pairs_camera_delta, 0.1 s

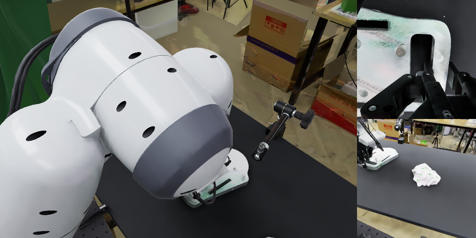R 15 236 907, -2 73 69, -79 41 -45, 22. Camera 817, 0 -73 -68

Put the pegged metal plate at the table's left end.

position x=-25 y=-38 z=+17 rotation rx=-0.5 ry=+3.0 rz=+1.6 grip=-22
